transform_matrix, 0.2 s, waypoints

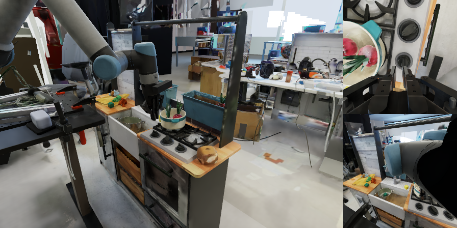R 588 -311 113, 11 -1 -99, -96 -25 -10, 13. Camera 154 -957 451, 58 71 -39, 77 -63 0
matrix: 0.246 -0.963 0.109 0.588 -0.969 -0.248 -0.005 -0.311 0.032 -0.104 -0.994 0.113; gripper: 0.013

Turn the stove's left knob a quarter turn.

matrix: 0.157 -0.980 0.124 0.584 -0.987 -0.158 -0.003 -0.307 0.022 -0.122 -0.992 0.050
